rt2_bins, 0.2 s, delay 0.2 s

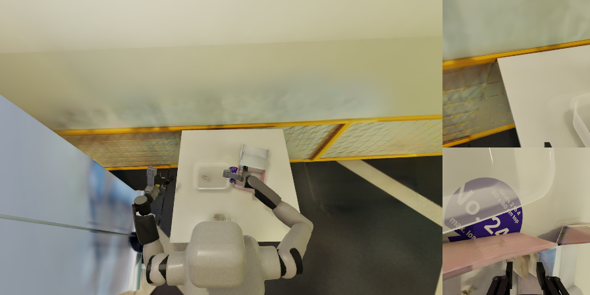R 505 -159 62, 59 0 -81, 78 -24 57, 31. L 465 324 153, 80 -22 -56, -25 -97 2, 70. Camera 39 -3 1227, 49 -1 -87, -5 -100 -1

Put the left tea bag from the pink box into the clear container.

0 123 129 128 128 127 128 141 128 128 128 128 128 128 0
